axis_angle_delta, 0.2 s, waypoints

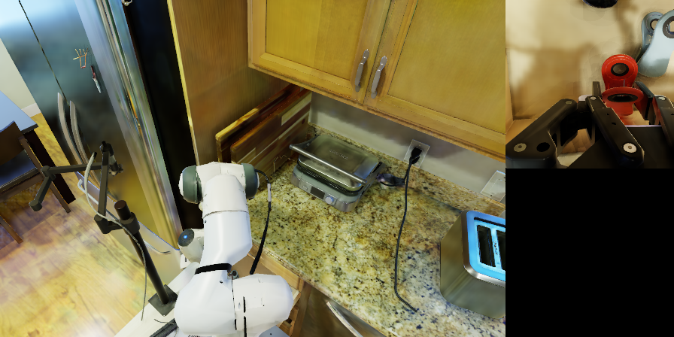R 215 328 -276, 18 -16 -97, -1 -99 16, 34. Camera -203 -220 1051, 55 45 -70, 62 -78 -1

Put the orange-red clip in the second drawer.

position: 2.0 1.7 1.0; rotation: 0.77 -0.60 -0.19 2.5; gripper: 4.5
